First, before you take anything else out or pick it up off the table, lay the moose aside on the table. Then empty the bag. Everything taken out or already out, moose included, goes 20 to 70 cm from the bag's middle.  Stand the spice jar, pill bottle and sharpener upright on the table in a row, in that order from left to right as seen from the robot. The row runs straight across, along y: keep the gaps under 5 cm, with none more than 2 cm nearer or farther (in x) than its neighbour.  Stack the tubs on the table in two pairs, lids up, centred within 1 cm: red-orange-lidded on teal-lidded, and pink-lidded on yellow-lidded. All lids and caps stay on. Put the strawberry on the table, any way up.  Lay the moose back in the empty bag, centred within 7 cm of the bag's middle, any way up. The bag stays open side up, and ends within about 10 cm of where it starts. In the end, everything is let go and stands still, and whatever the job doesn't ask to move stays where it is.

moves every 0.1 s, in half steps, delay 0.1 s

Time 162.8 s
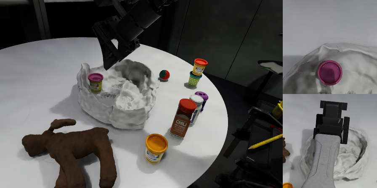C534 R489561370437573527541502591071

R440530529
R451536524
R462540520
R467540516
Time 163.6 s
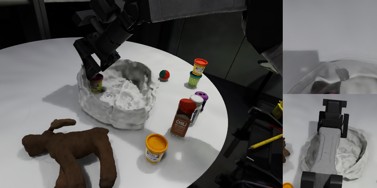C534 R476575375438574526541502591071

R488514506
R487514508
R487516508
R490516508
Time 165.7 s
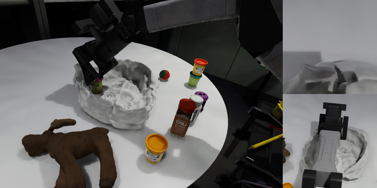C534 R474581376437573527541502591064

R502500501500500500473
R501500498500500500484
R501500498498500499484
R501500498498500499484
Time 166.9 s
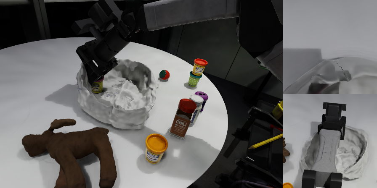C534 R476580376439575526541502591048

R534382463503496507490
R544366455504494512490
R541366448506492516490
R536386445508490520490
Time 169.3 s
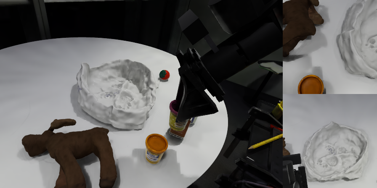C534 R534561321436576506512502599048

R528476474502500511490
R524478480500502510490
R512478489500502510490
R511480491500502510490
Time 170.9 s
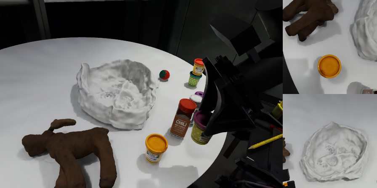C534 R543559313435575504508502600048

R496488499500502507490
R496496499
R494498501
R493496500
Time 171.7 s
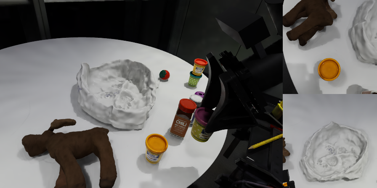C534 R543557313432573505509502600048

hold
hold
R479504502
R457506506
R429510507
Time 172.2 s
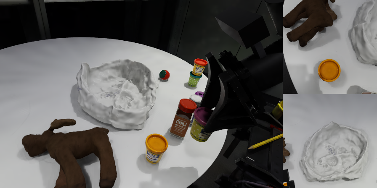C534 R542558312432573505509502600048

R411502506
R404490508500498507490
R423484505499498509490
R439496504499496509490
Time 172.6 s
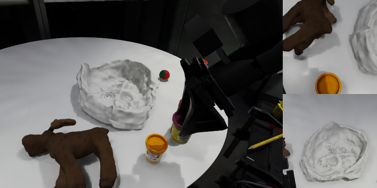C534 R532561313434575506511501599048

R454508502499496504490
R459516503
R461514504
R462504502
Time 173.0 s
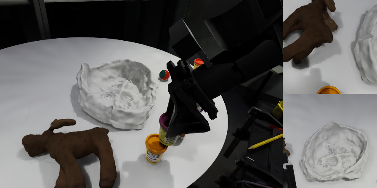C534 R527564314434575506510501599048

R466500503500498507490
R472502502500498507490
R479506502
R483514503
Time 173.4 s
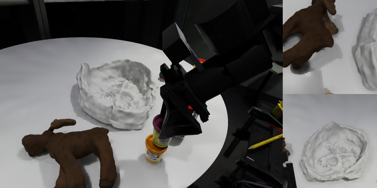C534 R524565314432573506510502599048

R490518503
R496520502
R500518503
R502518504
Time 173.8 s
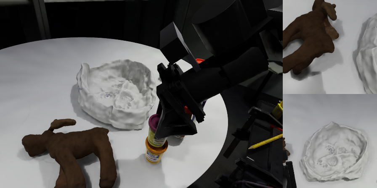C534 R522565313430572506510502599048

R502516504
R502516504
R503514502
R503510502
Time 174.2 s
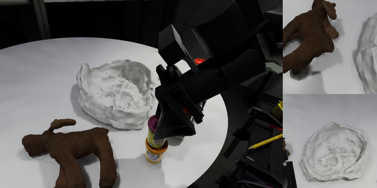C534 R522567314431572506510502599048

R503504500
hold
hold
hold
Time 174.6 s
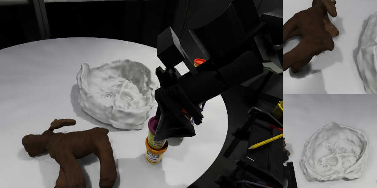C534 R522567314432573505509502600048

R500502500498500499527
R500500500498500499527
R500500500498500499523
hold
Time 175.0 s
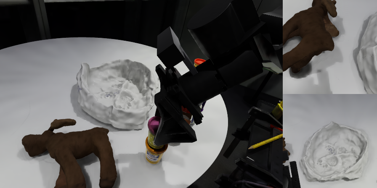C534 R522567314432573505509502600073

hold
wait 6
R500478500
R500454500
R498422503495498504500
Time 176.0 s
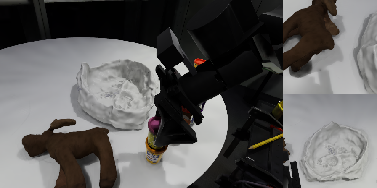C534 R523567314433574505509502600074

R496396509487494508500
R499412519475490514500
R502440521467484516500
R507480517460476516500
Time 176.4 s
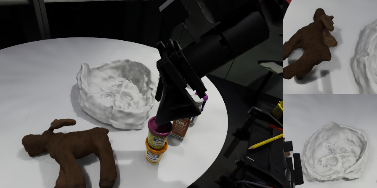C534 R520556317430571499509510599074

R507502507460472516500
R505504493470474515500
R498504486476474517500
R493502485479476519500
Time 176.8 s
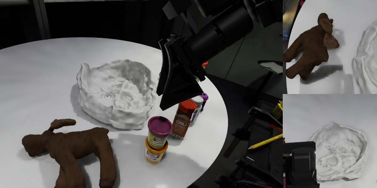C534 R522556322427566482503529596074

R493506493480478518500
R496510502481482516500
R494506501483484517500
R496506499483484517500
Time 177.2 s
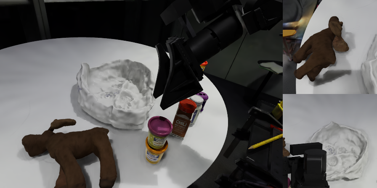C534 R520557322425558470494539592074

R496502495490486515500
R497500493495488511500
R498498489499492509500
R499500492500494507500
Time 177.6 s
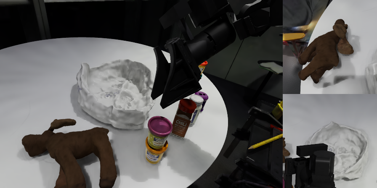C534 R520558322423553463488544589074

R499502494501496506500
R501504496
R502504497
hold
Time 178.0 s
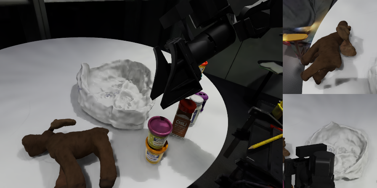C534 R520558321423551462485544589074

hold
hold
hold
hold
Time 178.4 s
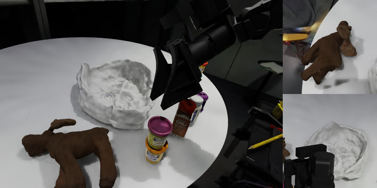C534 R520558321423551462485544589074

hold
R482502490
R463504479
R438508474
R416504470
R409494480
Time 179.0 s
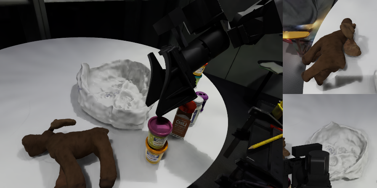C534 R516561318425552459483545588074

R405492485501506506500
R404498484501508506500
R406506481500508503500
R412520475502508501500
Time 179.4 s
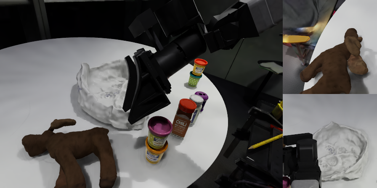C534 R503563313425551459482544588074

R417526476500508503500
R422530479500508503500
R440518487500508503500
R450514492502508504500
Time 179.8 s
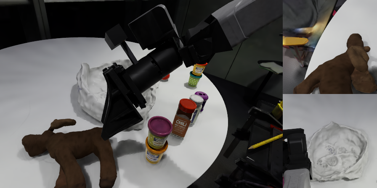C534 R493570308425552459483545588074

R457512495501508506500
R457514492501506506500
R461518492502506504500
R466514493500504503500
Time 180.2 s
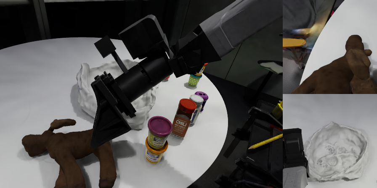C534 R489574307425552460484544588074

R471502497501504506500
R472500498501504506500
R474500499501506506500
R475506497
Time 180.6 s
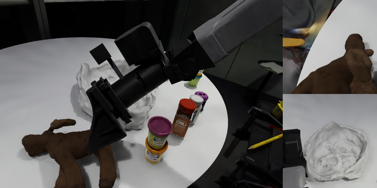C534 R488576306424552460483544588074

R477512494
R479512495
R481506496
R483502500
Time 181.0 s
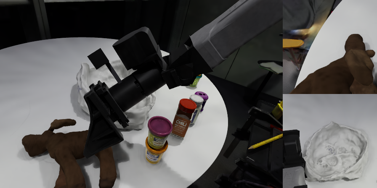C534 R487578305424551460483544588074

R484500501
R484500501
R484500501
R486500500
R487498501
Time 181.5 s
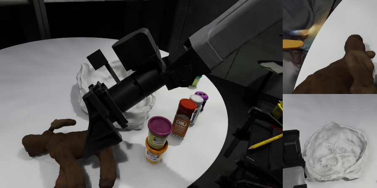C534 R486578305423551461484543589074

R490496500
R494496501
hold
hold
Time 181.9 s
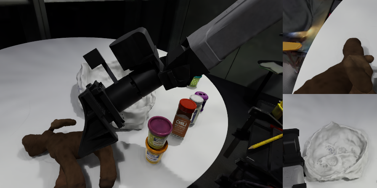C534 R484578306423551462485543589074

hold
R501500498498498499460
R501500498498498499460
R501502498498498499460
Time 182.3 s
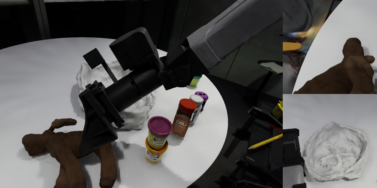C534 R484578306423551462485543589056

R503502500498498499460
R503502500501498498460
R503502500501498498460
hold
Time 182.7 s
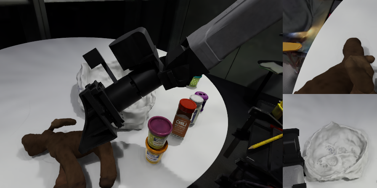C534 R484578306423551462485543589051

hold
hold
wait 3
R503478500
R503454500
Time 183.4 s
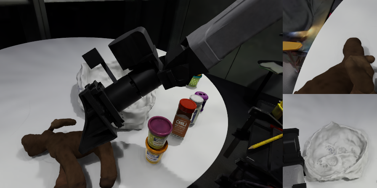C534 R484578305423551462485543589050

R504412512500502500490
R504368525500504503490
R506338553501512506460
R500360549502512511460
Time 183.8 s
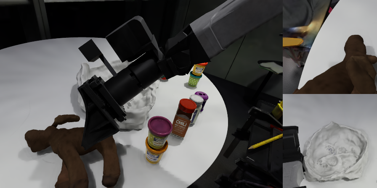C534 R486572306426555461487544589046

R505372572503520510460
R518418579503526500460
R526442589503532495490
R524444598505536496490
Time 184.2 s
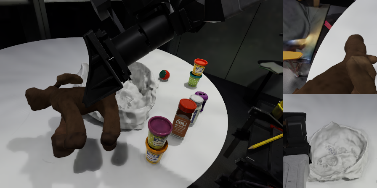C534 R486556316422553468493543590046

R515446572504530501490
R512448574505532503490
R511448578507534505490
R512450587507538505490
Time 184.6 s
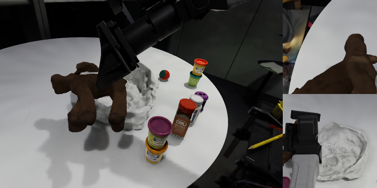C534 R490555327421558479507542591045

R514450602508542506490
R515452608508544506490
R515454601508542506490
R516466599507542505490
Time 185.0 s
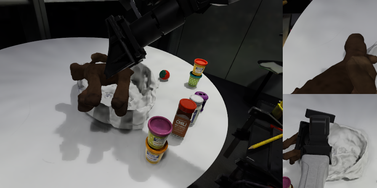C534 R492555340421561494524539589045

R514474598507540505490
R513482600508540506490
R509482575507532507490
R506504565505526506490
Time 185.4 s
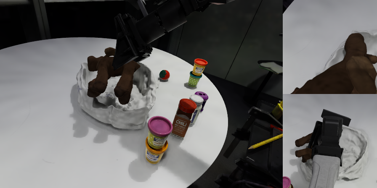C534 R496556354423563509539536585044

R504526561505522506490
R506548565505522506490
R507552556503520502490
R506558543503516502490
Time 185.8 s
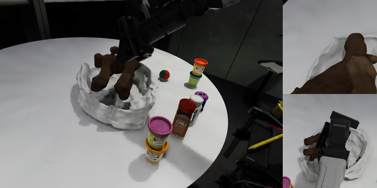C534 R497560361424563516546535582044

R500544532503510507490
R496536527505508511490
R495530528505508511490
R496524527504508508490
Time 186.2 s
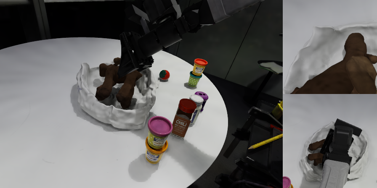C534 R498569364425564518549534580044

R495514521504506508490
R496510519504506508490
R498510516504506508490
R500516514503506507490
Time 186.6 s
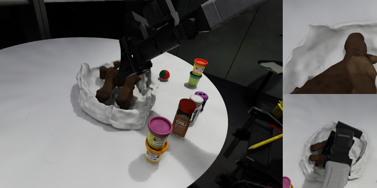C534 R498572366425563519549534580044

R501520513503506507490
R502520514503506507490
R502514514503506507490
R500504514503506507490
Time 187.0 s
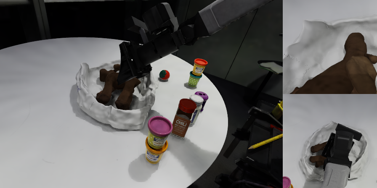C534 R498575366425563519549535580044

R498498513503506507490
R498496513503504507490
R500498514503504507490
R500498514501506506490
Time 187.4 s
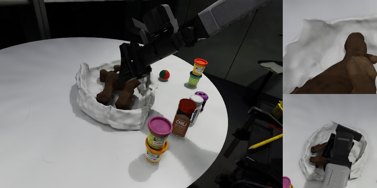C534 R498576366424563519549535580044

R500498510502504504490
R501500506
hold
R502500501500502500531
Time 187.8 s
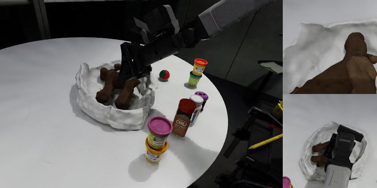C534 R498576367423561521549535580044

R502500501500502500531
R502500501500502500530
R503500500500500500509
R503502500
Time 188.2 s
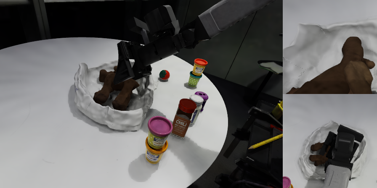C534 R497575368423560521550535579075

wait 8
R507482497
R512466496
R527432492
R539396490
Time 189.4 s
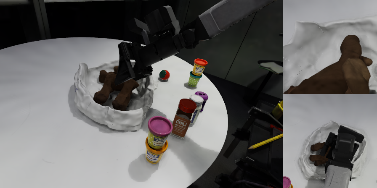C534 R499576368424562521551535579074

R553372484
R563368476
R576392465
R583418458499498494500
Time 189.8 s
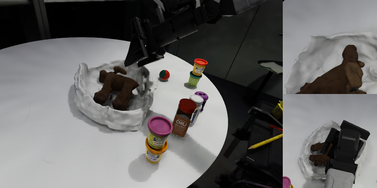C534 R506557367422558523550536579074

R574446461496498492500
R561462465496498492500
R539480479497498493500
R526494484497498493500
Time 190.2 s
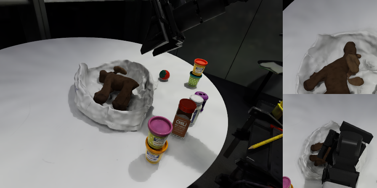C534 R515547362423559523550535579074

R514498490
R510496492
R507494493
R506492495
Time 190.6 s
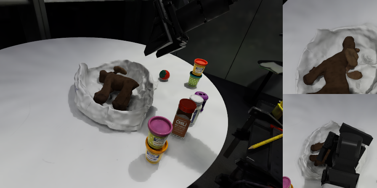C534 R517547361424561522551535578074

R503490495
R502490497
R500492497
R500494497
